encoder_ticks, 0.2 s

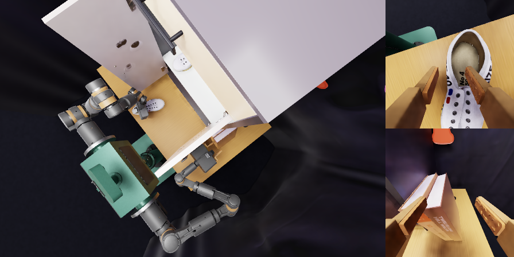R joints -19 74 146 129 -13 -118 -62, 481 -205 288, 97 -2 -26, -2 -100 0, 60. L joints -58 111 95 -135 -25 -37 38, 221 301 83, -35 12 -93, 31 95 1, 32. Camera 418 -63 1323, 2 3 -100, 79 -62 0
1837,2888,3704,3516,1900,707,1343,60,1392,3310,3127,516,1764,1625,2477,32

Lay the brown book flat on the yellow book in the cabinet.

1866,2868,3692,3464,1916,780,1367,60,1440,3296,3134,514,1745,1667,2489,32
